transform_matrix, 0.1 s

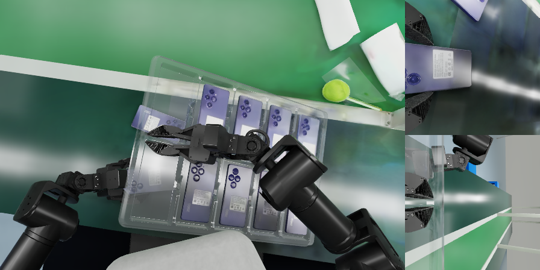R 326 118 249, 10 94 -33, 99 -10 0, 11. L 233 156 6, 9 -64 -77, -99 -14 0, 76. Camera 216 -13 1011, 16 1 -99, 6 -100 0
right matrix: 0.033 0.995 0.099 0.326 0.324 -0.104 0.940 0.118 0.946 0.001 -0.325 0.249; gripper: 0.011
left matrix: 0.109 -0.990 0.089 0.233 -0.758 -0.141 -0.637 0.156 0.643 0.002 -0.766 0.006; gripper: 0.076

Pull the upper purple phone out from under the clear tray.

right matrix: 0.032 0.995 0.099 0.326 0.323 -0.104 0.941 0.118 0.946 0.002 -0.324 0.249; gripper: 0.000
left matrix: 0.107 -0.990 0.090 0.235 -0.758 -0.140 -0.638 0.158 0.644 0.000 -0.765 0.018; gripper: 0.060
